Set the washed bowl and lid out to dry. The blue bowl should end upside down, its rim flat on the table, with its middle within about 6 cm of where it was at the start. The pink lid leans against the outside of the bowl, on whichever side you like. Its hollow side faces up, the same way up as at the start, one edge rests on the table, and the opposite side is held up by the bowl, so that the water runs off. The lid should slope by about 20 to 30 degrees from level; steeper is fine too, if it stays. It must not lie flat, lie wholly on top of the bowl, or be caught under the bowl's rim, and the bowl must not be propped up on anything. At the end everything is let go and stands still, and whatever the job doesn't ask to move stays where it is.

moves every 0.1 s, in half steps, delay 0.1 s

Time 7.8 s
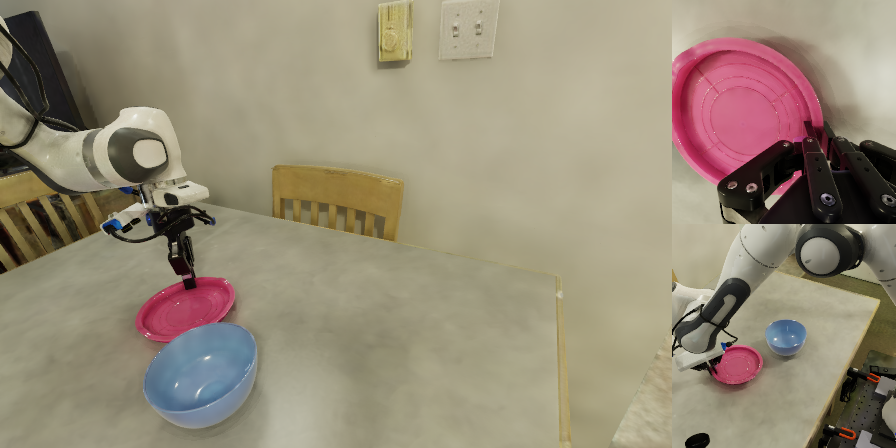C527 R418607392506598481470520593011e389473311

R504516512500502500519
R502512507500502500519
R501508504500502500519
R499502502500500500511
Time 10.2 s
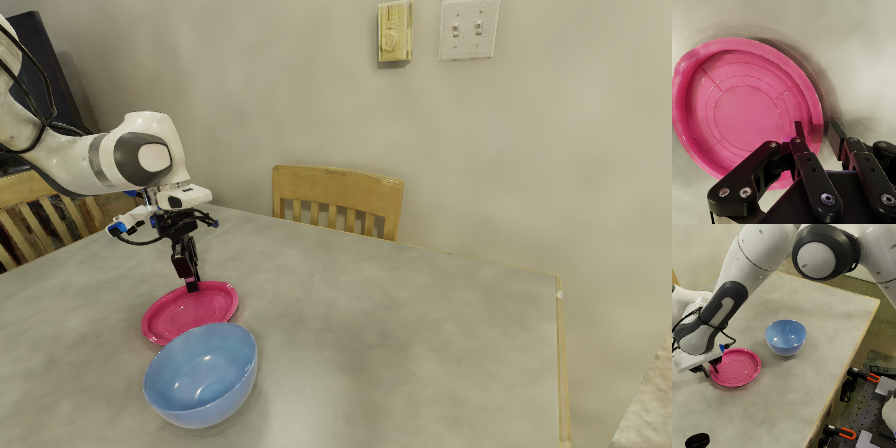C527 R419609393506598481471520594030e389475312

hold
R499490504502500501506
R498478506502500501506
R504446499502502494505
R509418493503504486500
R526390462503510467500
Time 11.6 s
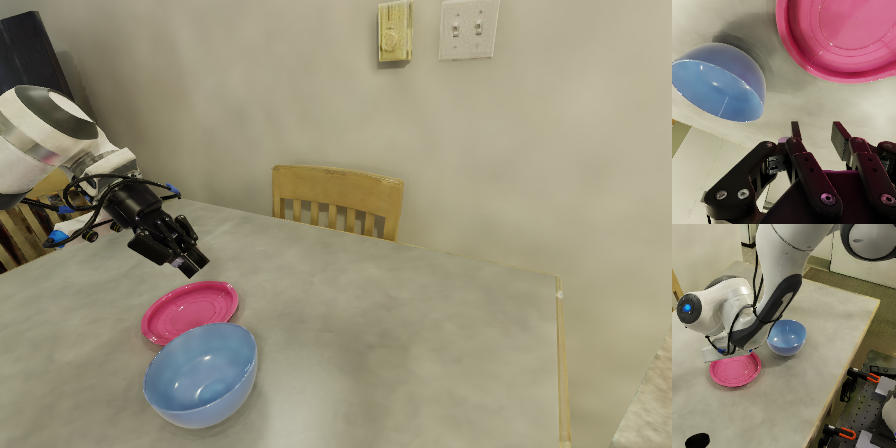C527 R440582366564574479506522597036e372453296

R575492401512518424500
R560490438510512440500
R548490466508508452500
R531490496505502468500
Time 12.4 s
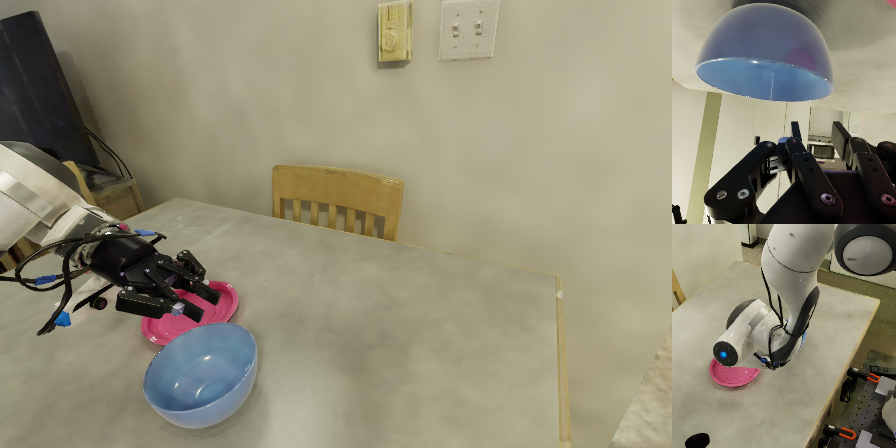C527 R450582345585546473526510596036e368455299

R512488525500494489500
R510492525501496492500
R508498520500496494500
R506502513
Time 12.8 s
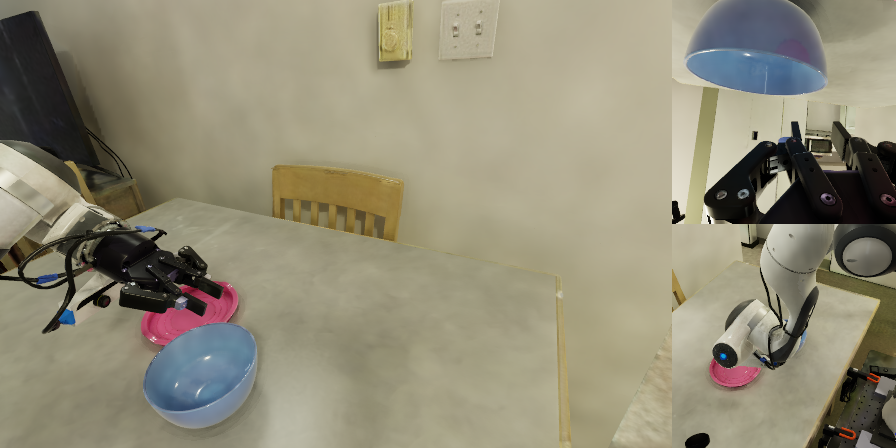C527 R452581347587543475524508597036e367456300

R502504507
hold
hold
hold
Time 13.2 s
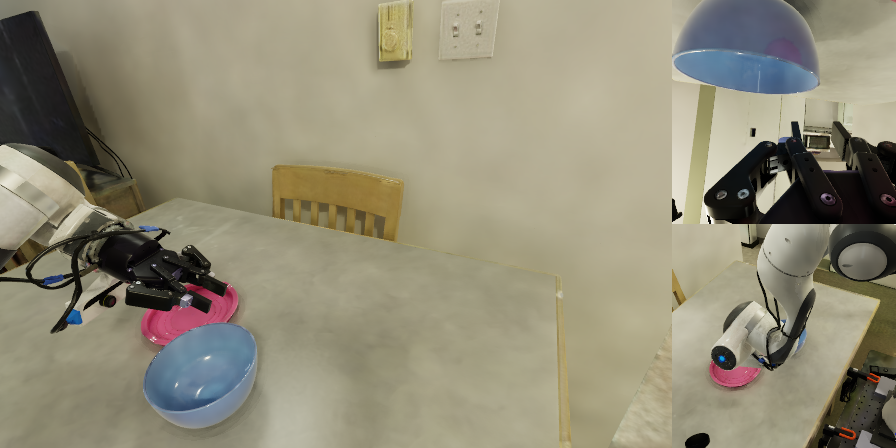C527 R452581349588541475524508597036e367457301

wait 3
R499498497
R499498496
R499498496
R499498496
R506506496
R513516494
R527536490
R538556488
R537566490
R530572498
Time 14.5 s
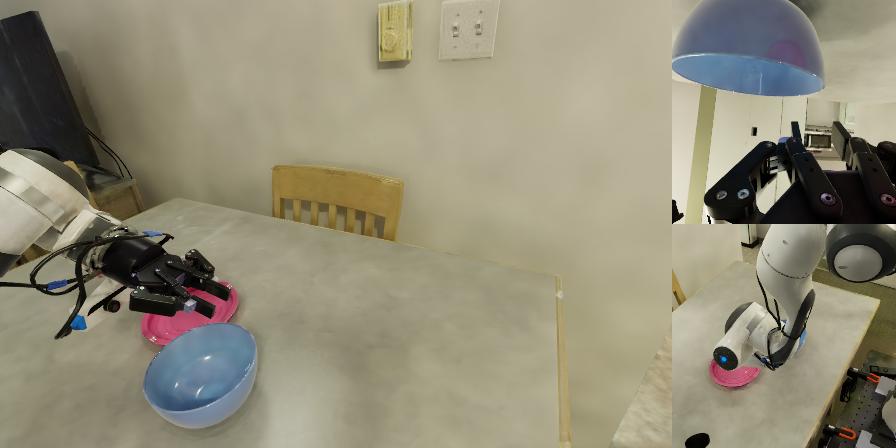C527 R455583347588541474524508597036e368458302

R521564507
R512558513
R509544516
R508534513
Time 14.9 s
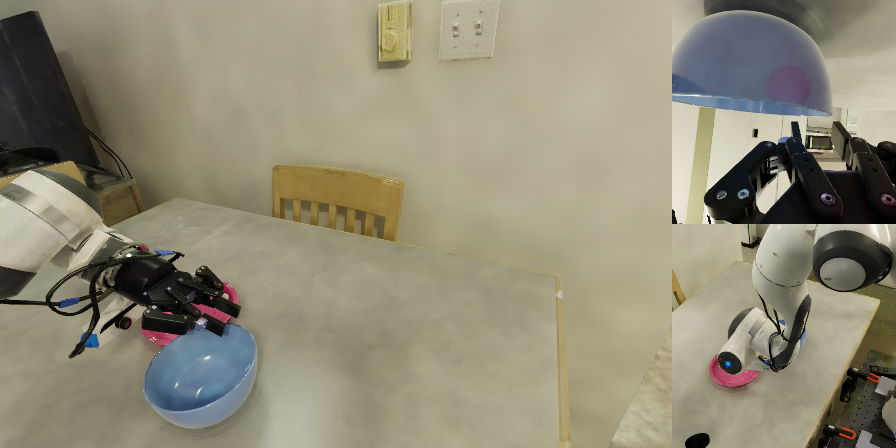C527 R457590345588540474525508597036e368463307

R508526513
R507522511
R507520511
R506520508
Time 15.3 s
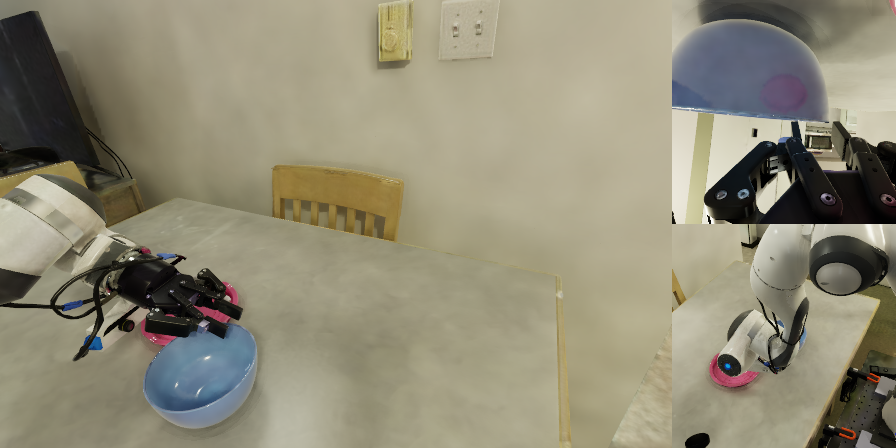C527 R457591346588540474525508597036e368464308

R506518506501500504464
R505512504501500503464
R503506503500500500466
R499502502500500500476
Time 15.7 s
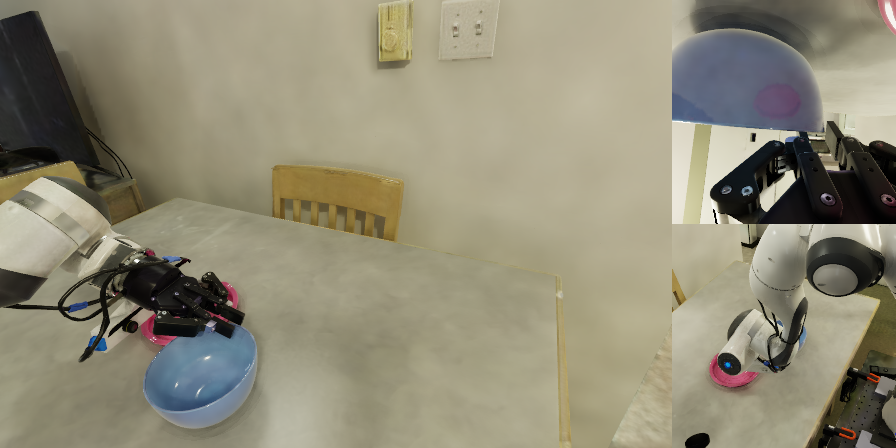C527 R458593347587542475524508597020e369465309

R497500501500500500485
R497498501500500500495
R498498499500500500495
R498498499500500500495
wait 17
R498484499
R498470499
R498450495479492505495
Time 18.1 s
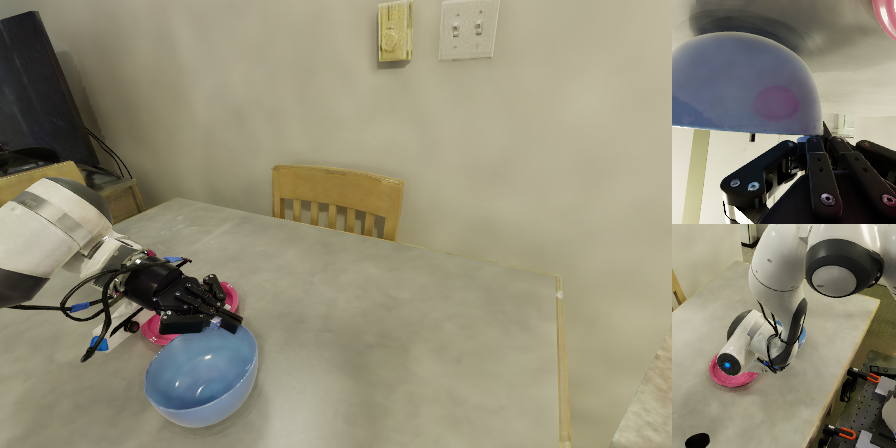C527 R458594347587542475524508597005e369465309

R496432486459484509495
R493432470422470517495
R491438459397460523495
R484452442378452527495
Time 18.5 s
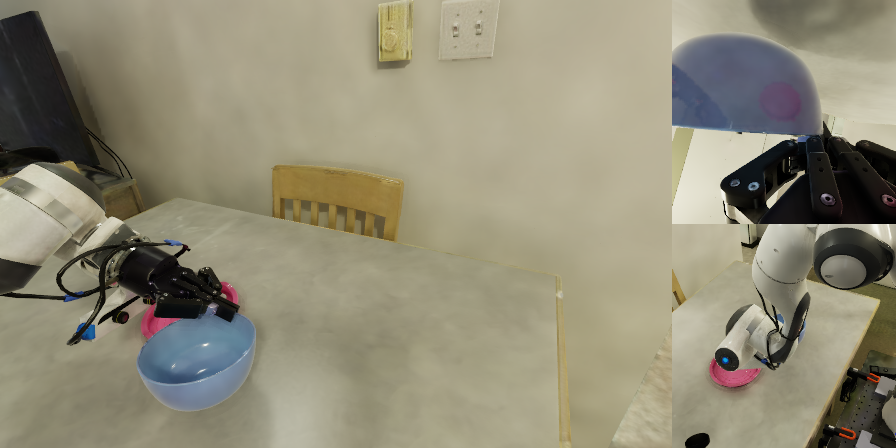C527 R457588347587542475513529595005e369461305

R480464431371450529495
R474472417366448532495
R472476410365448533495
R469478402365448535495
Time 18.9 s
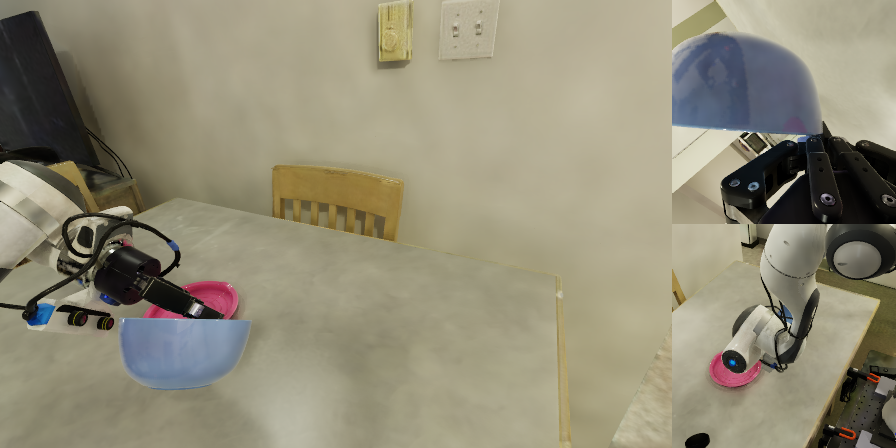C527 R454585339588539472484579560005e369457301

R468480398365450535495
R467484395365452535495
R468486398365452535495
R472492405364452537495
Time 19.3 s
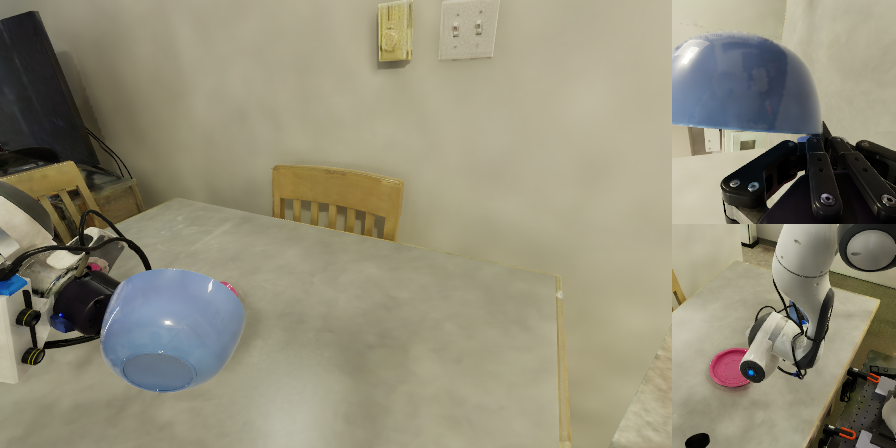C527 R448586323588536468458589484005e369454298

R473496412364454537495
R479500427365456540495
R485504440365458540495
R492506457379464536495
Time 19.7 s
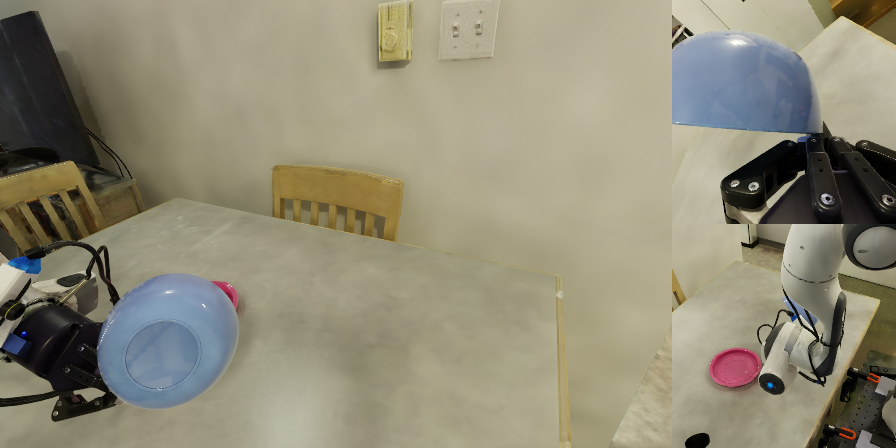C527 R443588312588533467454555431005e368454297

R499508468392468530495
R506508477416478522495
R508508482438486514495
R511504487461494508495
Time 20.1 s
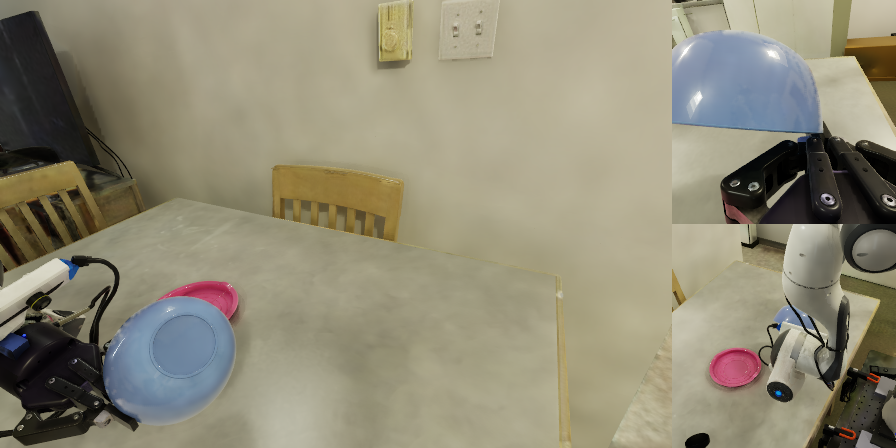C527 R441590308589531467463507407005e367455298

R512498491476498502495
R512496496487502500495
R513494498491502497495
R513494498493504495495
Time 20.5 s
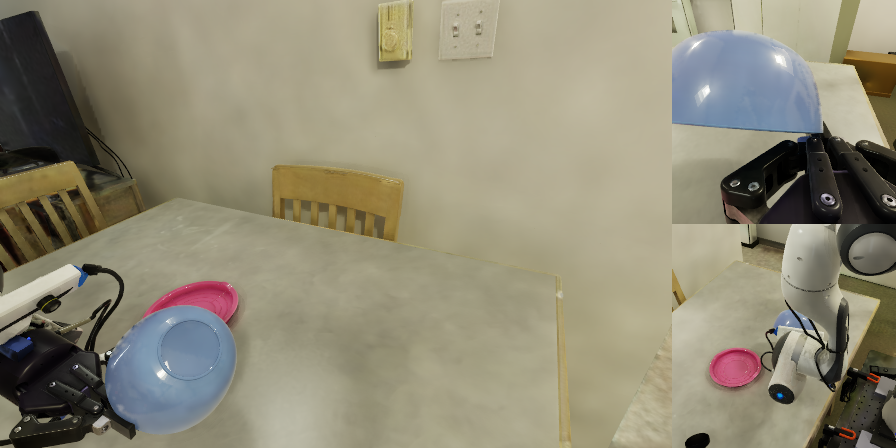C527 R441590307589530466466495406005e367456299

R513494498495504496495
R511496500497504497495
R506500500
R504500501
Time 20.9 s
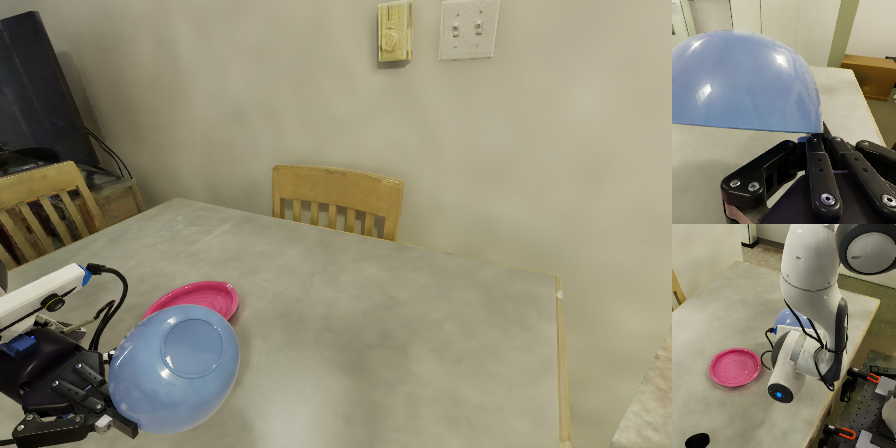C527 R442590306589528465465494406005e368456300

hold
hold
hold
hold
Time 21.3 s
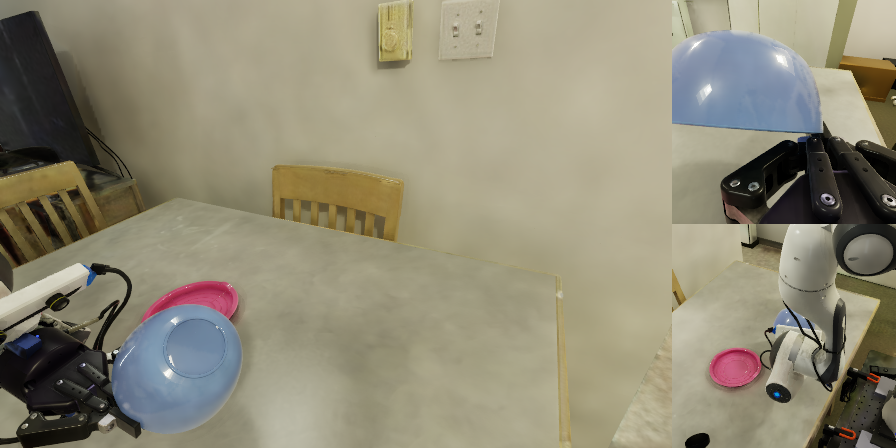C527 R442590307589527464464494407005e368457300

hold
R498508499
R498518499
R498538499
R500556500
R500560500
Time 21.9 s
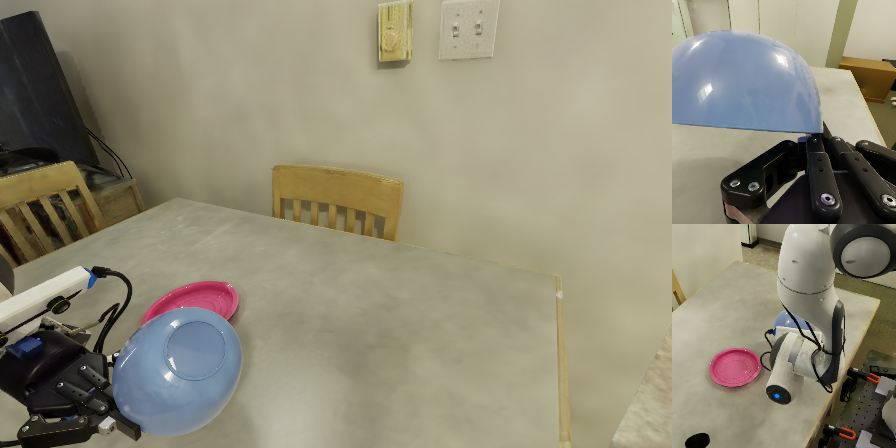C527 R442592306589527464465492407005e368459303

R500562500
R500556500
R500550500506502502495
R500538500508502503495
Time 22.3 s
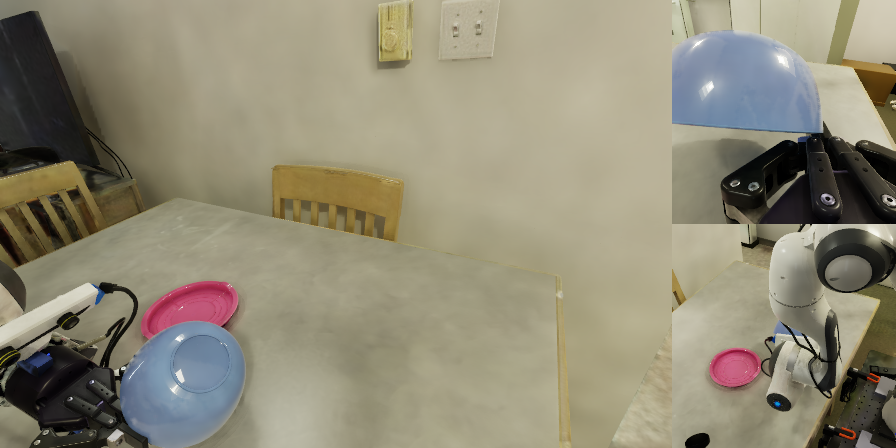C527 R442598306590525464465491407005e368464308

R498530499507502505495
R498522499509502505495
R496518499509502505495
R497516497509502503524
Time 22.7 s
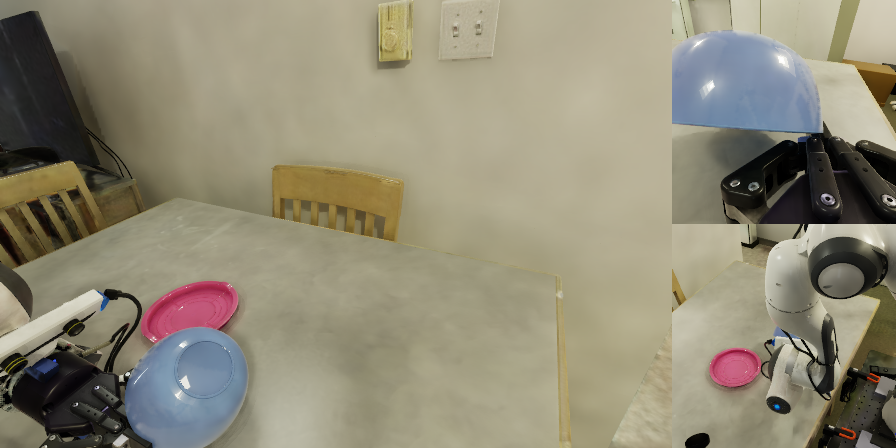C527 R443599307590525464465490407005e368466310

R497514497509502503524
R499512497508502503523
R499510497503500503514
R501506498501500503505
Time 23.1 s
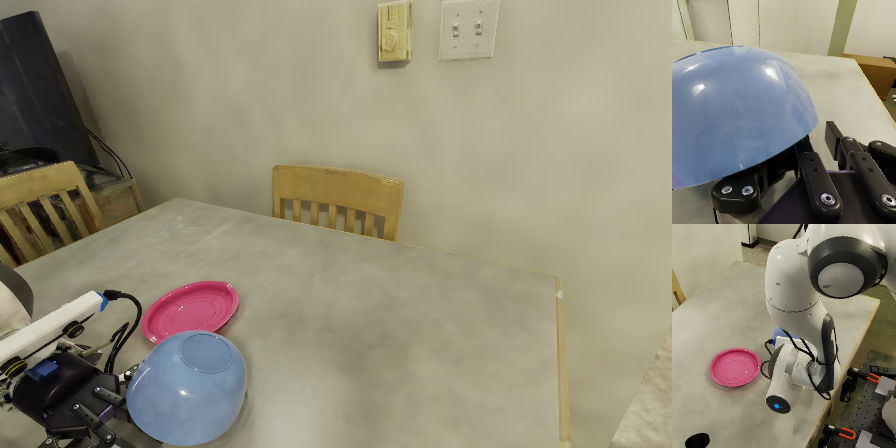C527 R442601307589527464464493407029e368466310

hold
hold
hold
hold
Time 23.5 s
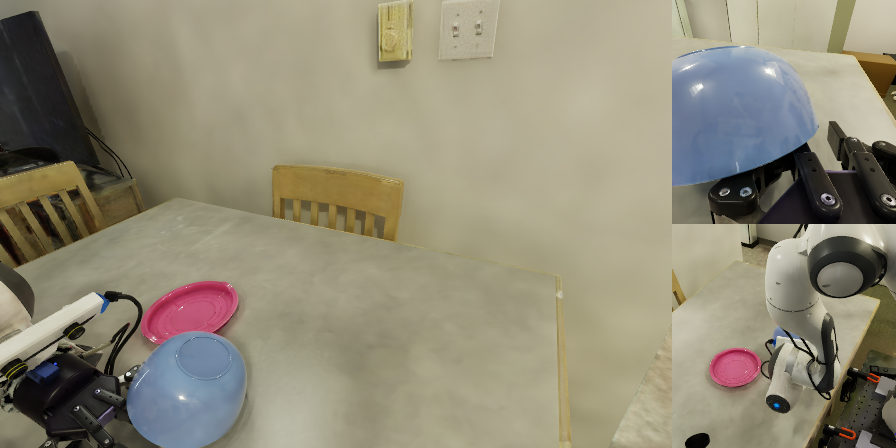C527 R442602306589528464464493407029e368466310

hold
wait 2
R495506502503500503500
R490512505508500507500
R482520509513502511500
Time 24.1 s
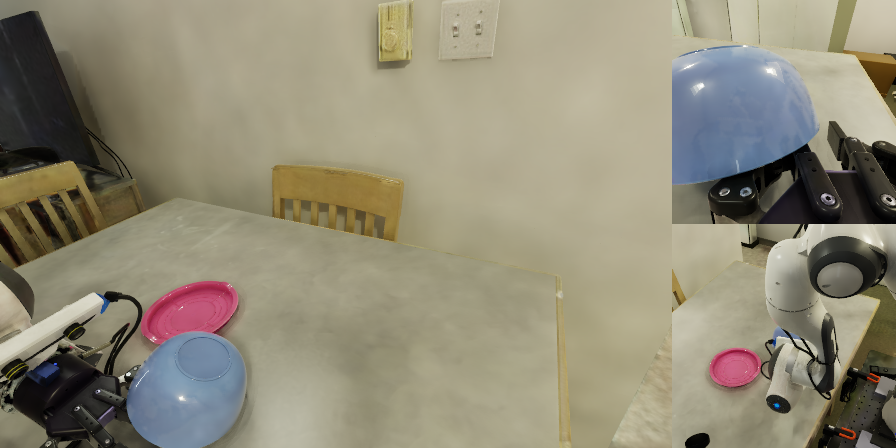C527 R442602307589529464464494407029e368466310

R479522512514502513500
R476520515514504513500
R474516520513504511500
R472508524512502508500
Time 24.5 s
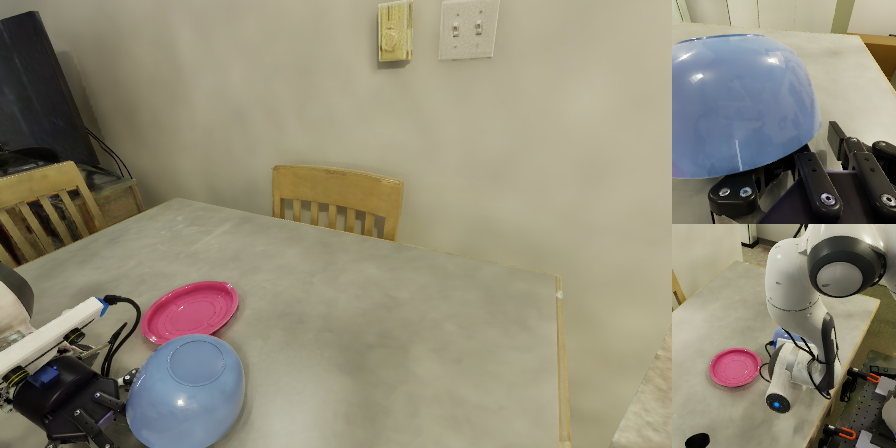C527 R439607308587536465464497407029e369466310

R471504528509502505500
R470498530507502505500
R473496529505504504500
R470494525505504504500
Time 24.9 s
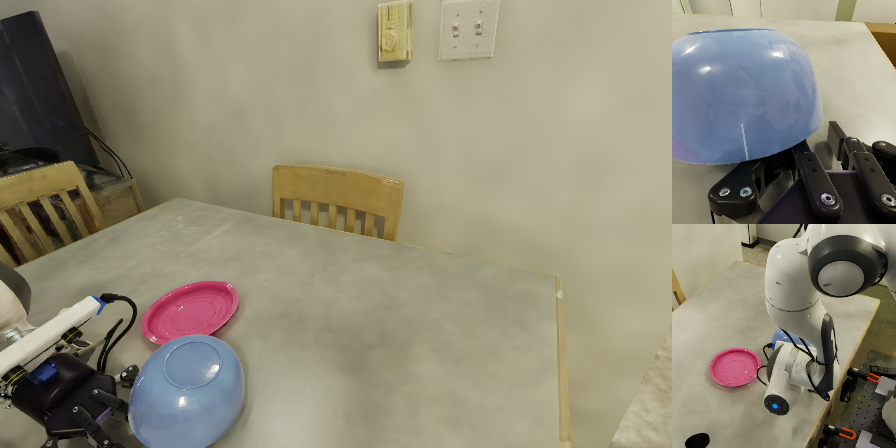C527 R436609311586540467465499406029e368466310

R466492524502504505500
R463490521502504507500
R461486520503504510500
R454474522507504522500
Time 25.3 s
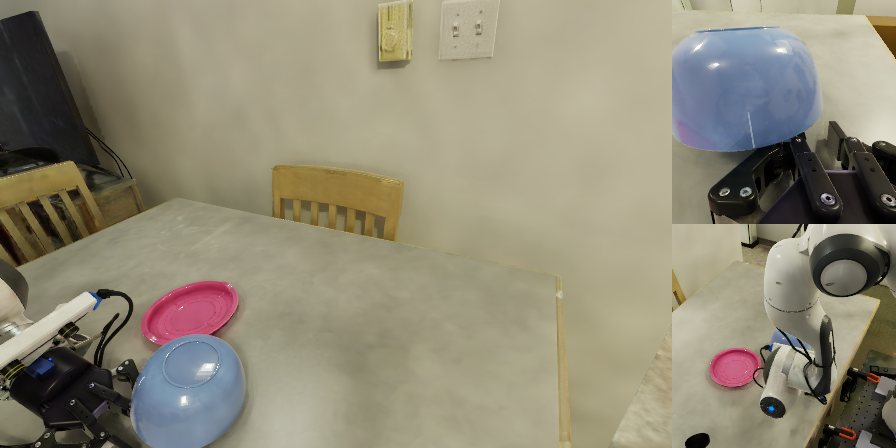C527 R432609314585542468464501407029e368464308

R447464524510504533500
R447456519510502537500
R451448513510502537500
R466454501507502528500
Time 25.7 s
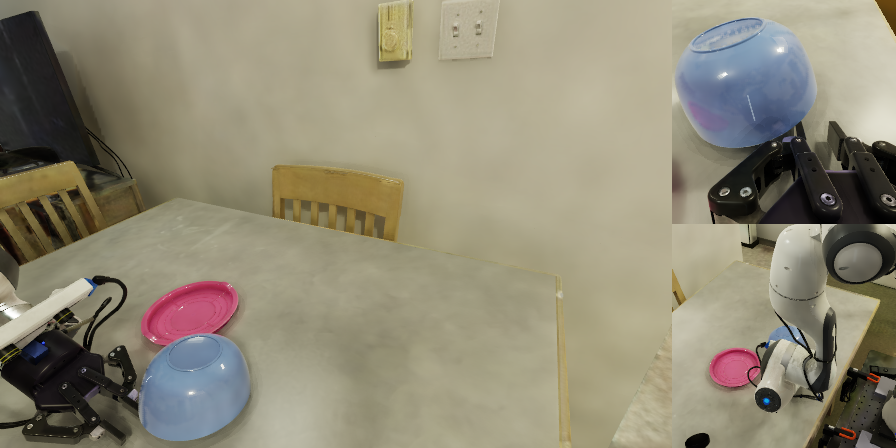C527 R427607319578555470463502407029e369459302

R477464494502502518500
R482476492499500510500
R484486492497500508500
R485492495495500507500
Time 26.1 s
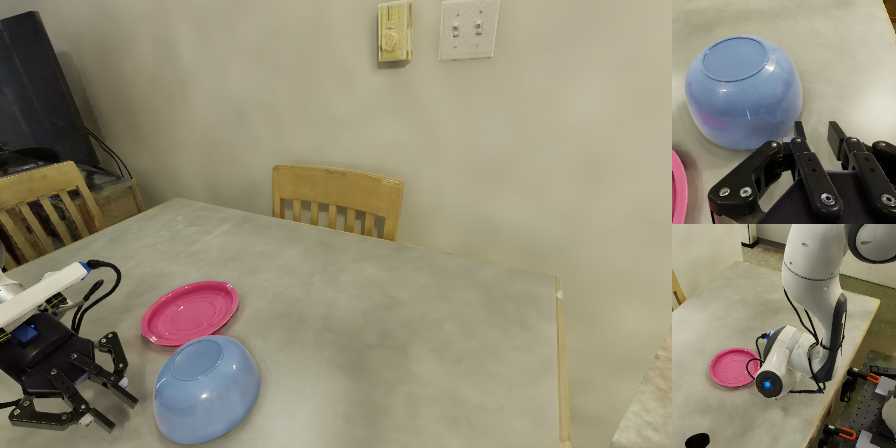C527 R425604319575560472463503407029e371453296

R487492495496500505500
R490490499
R494490498
R498492499
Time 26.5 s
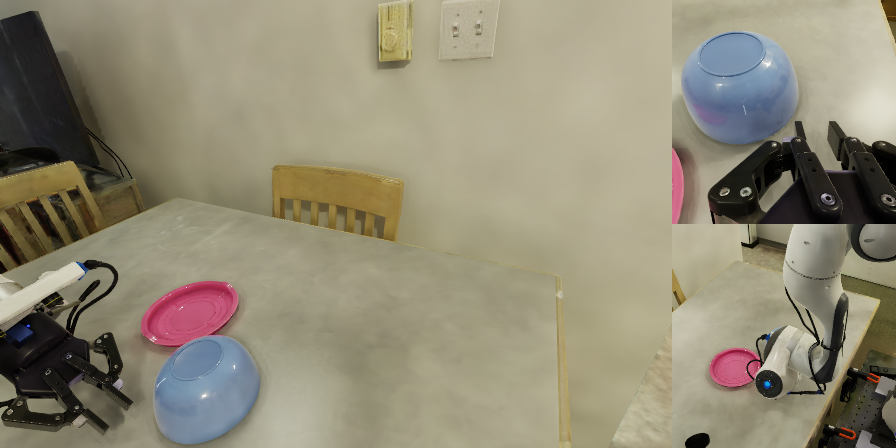C527 R424603318574561471463501407029e371452295

R501494498
hold
hold
hold
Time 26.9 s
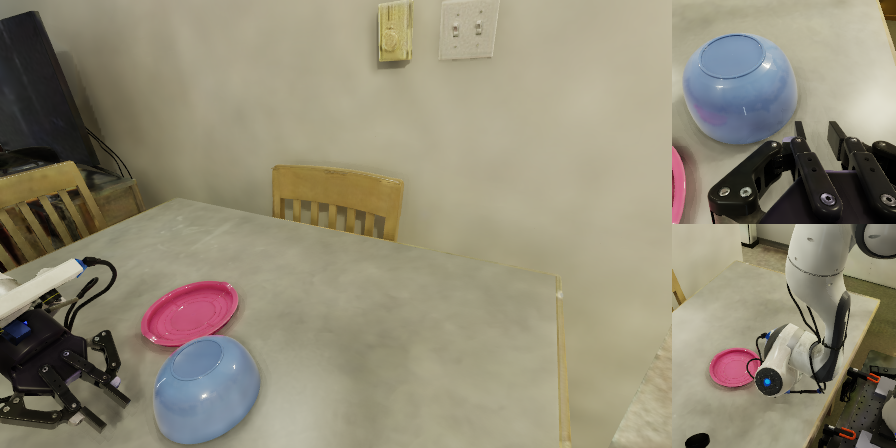C527 R423602318573562471463500407029e371451293

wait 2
R498494512505504504507
R492488523510508508507
R478470556527520520506
R467454588540530531500
